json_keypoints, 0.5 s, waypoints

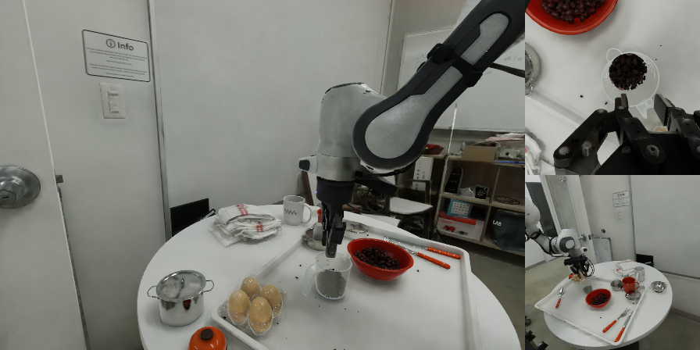R 635 117 132, 2 -4 -100, -61 79 -4, 36. Camera 422 612 424, 62 -74 -24, -76 -64 3
{"arm": {"points": [633.0, 121.5, 251.8, 652.3, 94.6, 133.2, 618.3, 138.8, 130.7]}}

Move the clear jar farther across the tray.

{"arm": {"points": [604.2, 136.9, 249.6, 624.6, 105.6, 132.2, 594.0, 152.0, 127.7]}}
